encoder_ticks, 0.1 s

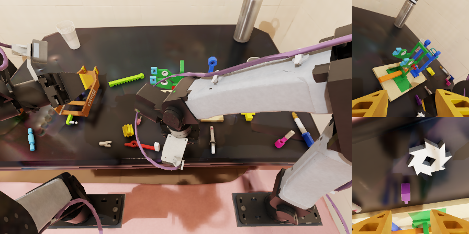R joints 60 97 58 -44 20 -107, 204 -10 52, 35 -6 -93, 25 97 3, 33. L joints 34 60 41 -44 78 28, 246 220 234, 62 -76 -18, -57 -60 55, 41. Camera -81 11 547, 57 -1 -82, -1 -100 0
2729,3148,2709,1548,2272,833,33,2437,2730,2515,1545,2938,2371,41

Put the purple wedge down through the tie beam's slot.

2702,3194,2675,1631,2266,806,34,2437,2730,2515,1545,2938,2371,42
